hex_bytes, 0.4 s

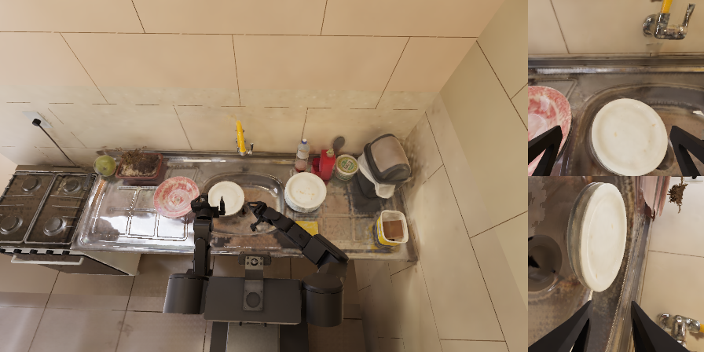R -78 1280 564, -78 28 55, -25 -96 13, 36. L -252 1132 538, 3 37 93, 100 1 -4, 99. Camera 1305, -1 87 50, 100 1 0

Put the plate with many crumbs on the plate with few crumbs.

74D94D2EB8134D78FBCEC80080080080080080001E
